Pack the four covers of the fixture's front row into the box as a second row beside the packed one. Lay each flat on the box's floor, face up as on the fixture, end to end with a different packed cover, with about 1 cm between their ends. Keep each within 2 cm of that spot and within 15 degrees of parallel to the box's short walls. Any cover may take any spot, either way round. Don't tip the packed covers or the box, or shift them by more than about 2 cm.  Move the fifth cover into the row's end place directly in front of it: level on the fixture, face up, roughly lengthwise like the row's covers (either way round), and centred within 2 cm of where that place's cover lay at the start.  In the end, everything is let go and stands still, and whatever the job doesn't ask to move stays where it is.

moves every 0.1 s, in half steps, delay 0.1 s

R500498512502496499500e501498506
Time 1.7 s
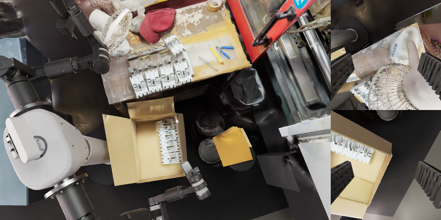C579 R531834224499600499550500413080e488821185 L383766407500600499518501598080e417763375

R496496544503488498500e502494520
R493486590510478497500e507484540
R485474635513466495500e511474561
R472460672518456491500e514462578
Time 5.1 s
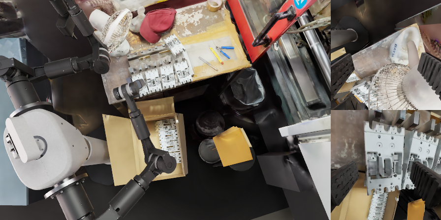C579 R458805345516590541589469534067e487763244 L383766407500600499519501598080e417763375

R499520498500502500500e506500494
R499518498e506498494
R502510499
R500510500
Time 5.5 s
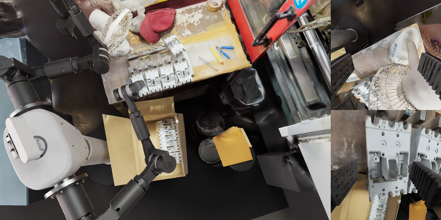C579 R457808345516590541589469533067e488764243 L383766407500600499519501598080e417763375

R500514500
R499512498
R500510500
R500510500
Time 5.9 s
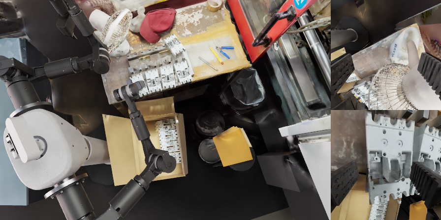C579 R457810345516590541589468533067e488765243 L383766407500600499519501598080e417763375

R500512500
R500508500
R500506500e507494496
R500508500e507492496
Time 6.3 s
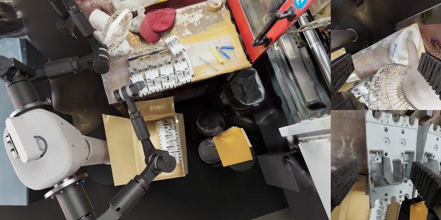C579 R457812345516590541589469533067e488765243 L383766407500600499519501598080e417763375

R503508501
R503506501
R500506500
R500506500
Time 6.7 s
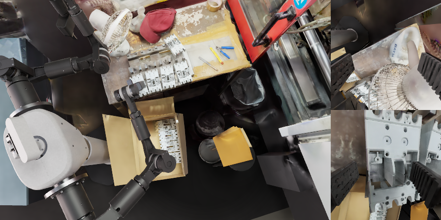C579 R457813346516590541589468533067e488765243 L383766407500600499519501598080e417763375

R502506499
R502506499
R500506500
R500504500
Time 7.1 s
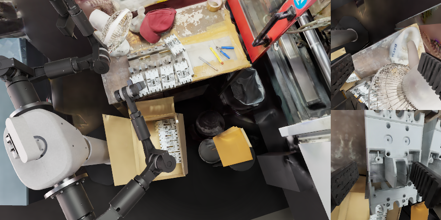C579 R457814346516590541589468533067e488765243 L383766407500600499519501598080e417763375

R500504500
R500506500
R500504500
R502504499502500499460
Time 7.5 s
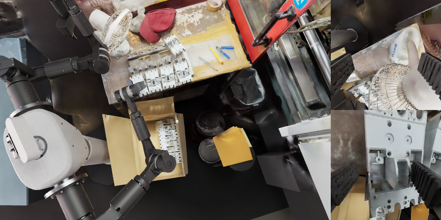C579 R457815346516590541589468533067e488766243 L383766407500600499519501598080e417763375

R502504499502500499460
R499508498501500502460
R500506500501502502460
R502506499498502501460e503490501
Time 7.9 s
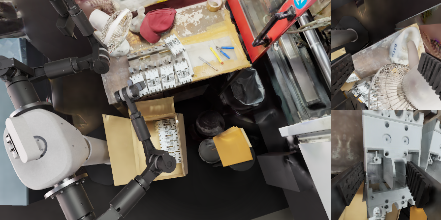C579 R457815346517589543588467533052e488766242 L383766407500600499519501598080e417763375

R500500500500500500460
R500500500
R499502498
R501500497
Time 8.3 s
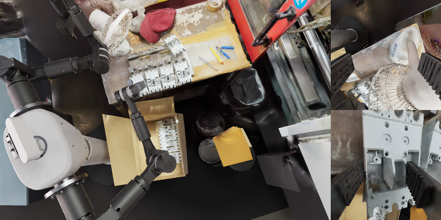C579 R457815346517589543588467533052e489764242 L383766407500600499519501598080e417763375

hold
R499482498
R499462498
R505436497498496501490
R509414495498490501490
R520426486498478497490
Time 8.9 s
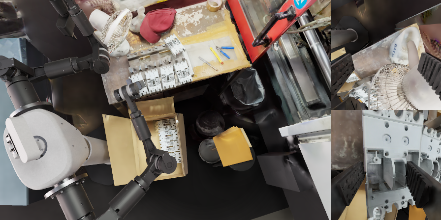C579 R457804345514590541588469537052e491759242 L383766407500600499519501598080e417763375

R529448478495468496490
R538460470493466497490
R541462466495466496490
R544464464495466496490
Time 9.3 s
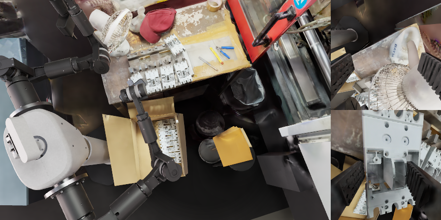C579 R463795339506591540574469560052e497753237 L383766407500600499519501598080e417763375

R543466463493466497490
R544466464495466499490
R544466464496466498490
R543466463495466496490
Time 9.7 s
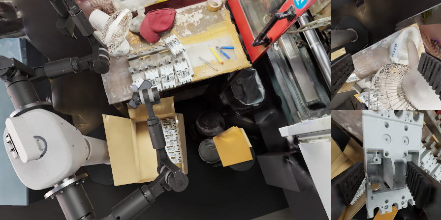C579 R470788331497593537553470579052e503749230 L383766407500600499519501598080e417763375

R541464464493466497490e523468472
R527478479496482498490
R513492495
hold
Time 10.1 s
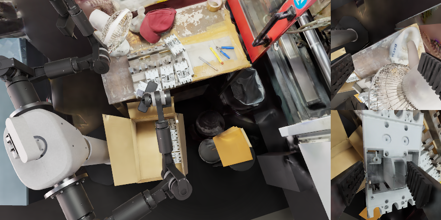C579 R476783326493594534540471587052e506746226 L383766407500600499519501598080e417763375

hold
R503520493500496500490e505510492
R511574475496486498490e515538475
R517642446490474494490e525570452
R510698415486462497490e528596430
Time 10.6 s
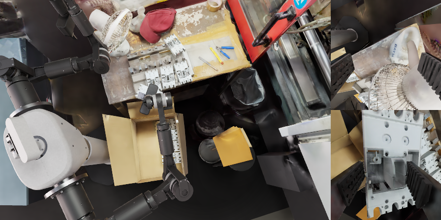C579 R477797322492595531529473592052e509753220 L383766407500600499519501598080e417763375

R492726386486454499490e527610412
R471728361485454502490e519610403
R455704354484456505490e510598408
R451660371488464507490e503576424
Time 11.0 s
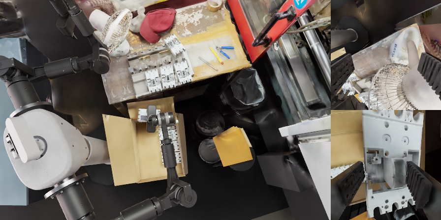C579 R473841297484597517496482598051e512771205 L383766407500600499519501598080e417763375

R463598415492478507490e500546449
R484540461495492503490e499520479
R498508492
hold
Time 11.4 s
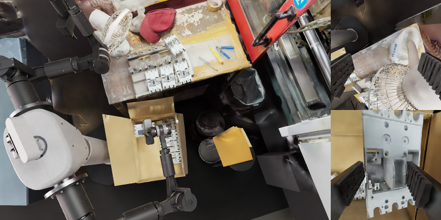C579 R468854286480597512487485598051e512780197 L383766407500600499519501598080e417763375

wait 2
R500518507502498503490e496512498
R497568525508498509490e483544494
R494628536514498515490e465580488
R490674527515498517490e449602481
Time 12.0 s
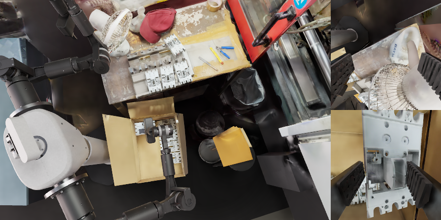C579 R468866292474595519485477596051e509787196 L383766407500600499519501598080e417763375

R490692506513500513490e440604478
R490676487510502508490e443590478
R489618481e460558484
R492550486e483524494
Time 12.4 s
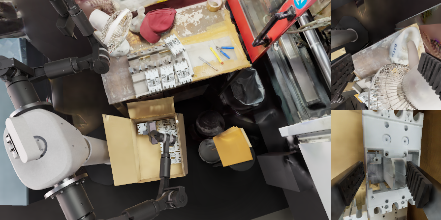C579 R468901291469592525487470594051e500803193 L383766407500600499519501598080e417763375

R495510499
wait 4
R501502502
R502502503
R500502504
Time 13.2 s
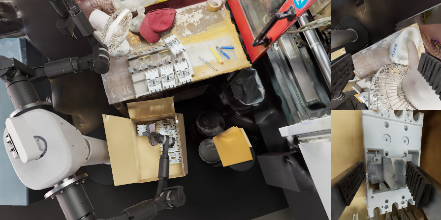C579 R467902291469592525487469594051e498805193 L383766407500600499519501598080e417763375

R499502505
R500504504502500499490
R500504504
R499504503
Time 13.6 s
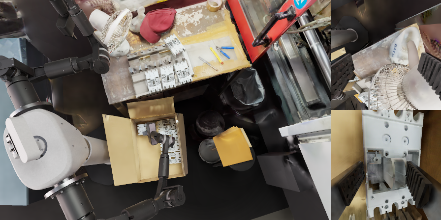C579 R468902293469591526487468594051e498805193 L383766407500600499519501598080e417763375

R501504502
R502504503
R500504504
R499502505
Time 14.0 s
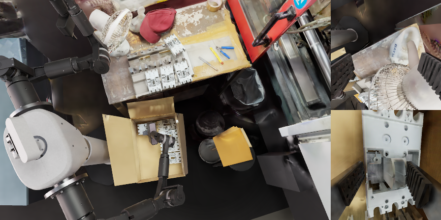C579 R468903293469592526487469594051e497806194 L383766407500600499519501598080e417763375

R500502504
R502504503
R499504503
R499504503
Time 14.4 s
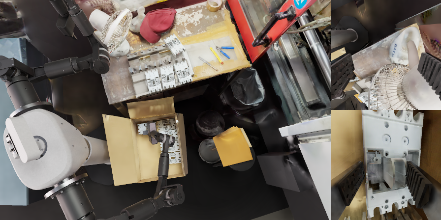C579 R468903294470592526487469594051e497806195 L383766407500600499519501598080e417763375

R500504504
R500504504
R500504500
R500504500
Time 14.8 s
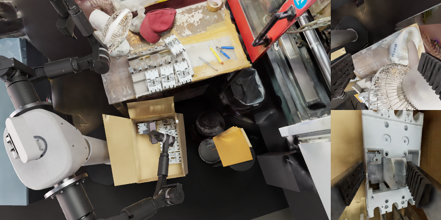C579 R468904295470592526487468594051e496806196 L383766407500600499519501598080e417763375

R500506500
R500506500
R500500500
R500500500
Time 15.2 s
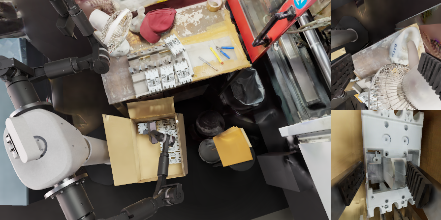C579 R468904295469591527488468594051e496807196 L383766407500600499519501598080e417763375

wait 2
R500498500500500500514
R500496500500500500511
R500480500500500500507
R500464500
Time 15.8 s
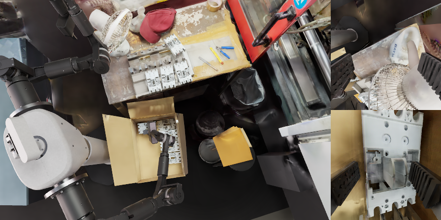C579 R467903295469591526487468594063e497805195 L383766407500600499519501598080e417763375

R503434501500500500469
R504410500500500500469
R507394500502500499485
R507390500
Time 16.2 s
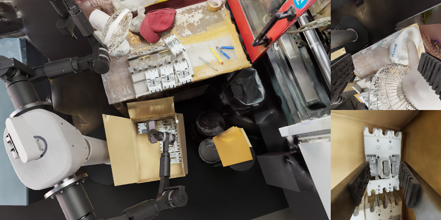C579 R467886295469591527488468594035e503799194 L383766407500600499519501598080e417763375

R508388505502502499500
R509388511500506500500
R518394531499518503500
R527400549500528507500
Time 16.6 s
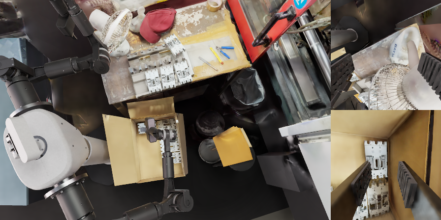C579 R469864297469591528495469595034e509789194 L383766407500600499519501598080e417763375

R528402558500530507500
R526402559500530507500
R526402559498528508500
R528404558498528508500
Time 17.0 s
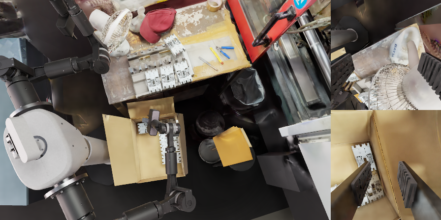C579 R474844308470589533519471594034e511781200 L383766407500600499519501598080e417763375

R527402561500530507500
R524402560500530507500
R524402560500530507500
R526402559500530507500
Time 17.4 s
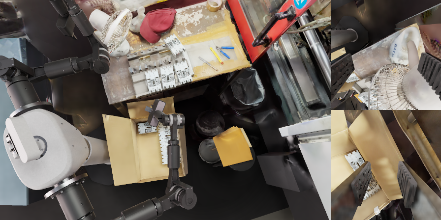C579 R479825320473588539542474587034e511771208 L383766407500600499519501598080e417763375

R523408554500526507500
R521416550500524507500
R511452531500514504500
R502484511
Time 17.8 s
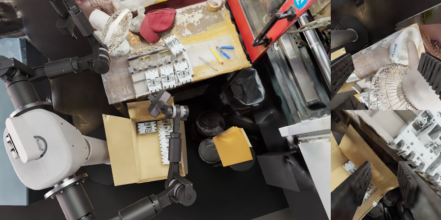C579 R483808330475587543557477579034e511764215 L383766407500600499519501598080e417763375

hold
hold
R505500509498506501500e497494507
R517498536495524508500e489484525
R531498568495542515500e479472547
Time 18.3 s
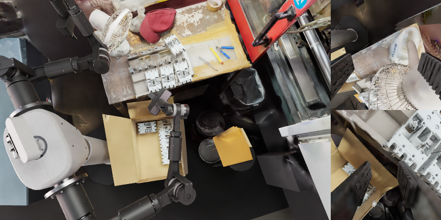C579 R485809333476587543564480574034e509761218 L383766407500600499519501598080e417763375

R542494589494556517500e468460563
R552492595492566519500e459452571
R554490594494566517500e454450572
R553488580497560514500e455454564
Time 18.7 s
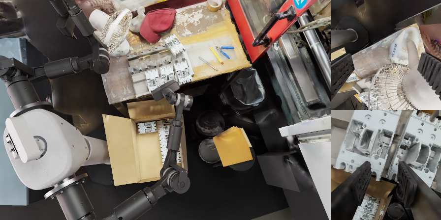C579 R496808351486586549593495537034e503754229 L383766407500600499519501598080e417763375

R543486560499548510500e461462549
R526490536501530506500e475476529
R508496514501510502500e488490512
hold
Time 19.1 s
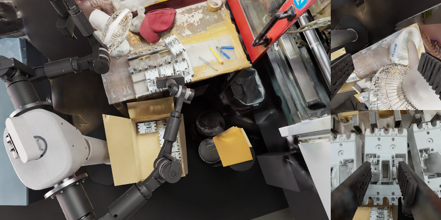C579 R502807360493586551599500514034e497748237 L383766407500600499519501598080e417763375

hold
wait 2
R499506503
R499514505498502501500
R499516503
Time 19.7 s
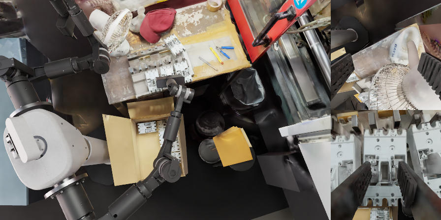C579 R502807360493586551599500513034e497748238 L383766407500600499519501598080e417763375

R497514502
R498514501
R498512501
R500510500
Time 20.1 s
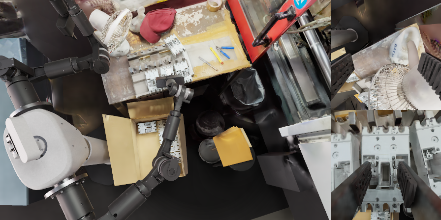C579 R501810361493586551599501513034e496749238 L383766407500600499519501598080e417763375

R500506500
R500504500500500500467
R500502500500500500467
R500502500500500500483
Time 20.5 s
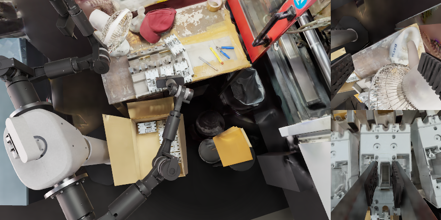C579 R502810361493586551599500513018e496749239 L383766407500600499519501598080e417763375

R500500500500500500483
R500500500500500500483
R500482500
R500462500
R502432492502498499490
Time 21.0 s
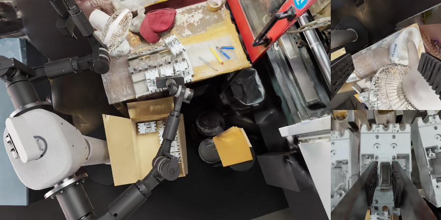C579 R502808360493586550599500513018e496748238 L383766407500600499519501598080e417763375

R502410485502496499490
R511418463501482502490
R512434446502468503490
R515450440503466505490
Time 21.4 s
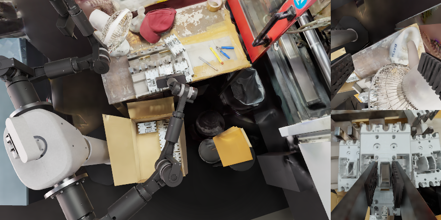C579 R502793353485586549596501527018e500742234 L383766407500600499519501598080e417763375

R514458441504466507490
R514460441504466507490
R515460442503466505490
R513460443503466505490
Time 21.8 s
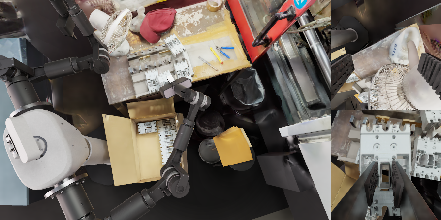C579 R503785340468584544585504553018e505741228 L383766407500600499519501598080e417763375

R511460444503466505490
R508476467502480503490
R505490492
hold
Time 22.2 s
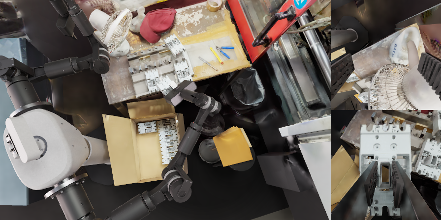C579 R504780333460582540575505565018e506739226 L383766407500600499519501598080e417763375

hold
hold
R498518489500496500490e507514491
R493570460499482498490e518548475
R481634418496464498490e529592450
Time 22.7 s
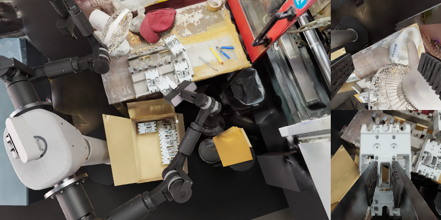C579 R503784331458582538571504570018e508745222 L383766407500600499519501598080e417763375

R461684376496450500490e533628427
R439710343498442504490e526650403
R419714318497436507490e512656388
R403696306497438511490e499646384
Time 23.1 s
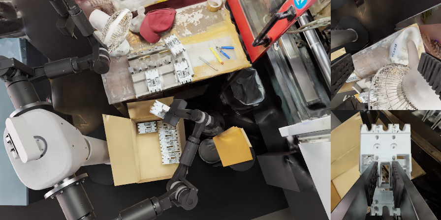C579 R492824301447583516535504594018e512769207 L383766407500600499519501598080e417763375

R399660318500444516490e487626389
R412618348502456515490e483594405
R443570404501474509490e486556438
R478528459499492503490e494522474
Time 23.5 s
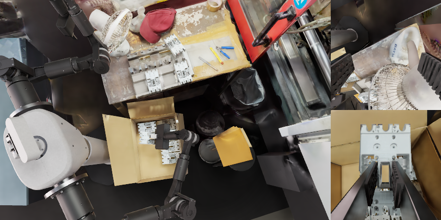C579 R475850271438578497502505600018e510788190 L383766407500600499519501598080e417763375

R495506491
hold
hold
hold
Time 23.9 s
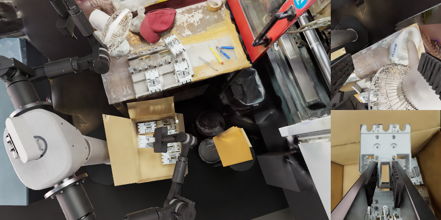C579 R474850269438578497501505600018e509792189 L383766407500600499519501598080e417763375

R497528507502498499490e493508509
R487600524504494491490e478526529
R473678533504488484490e458544551
R463714524506480478490e445554561
R466696509506476478490e445550556
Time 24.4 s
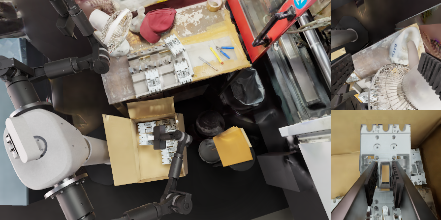C579 R472881276448585497494500600018e504797195 L383766407500600499519501598080e417763375

R472628500502482485490e460532538
R483550499501492495490e482514517
R493508500
hold
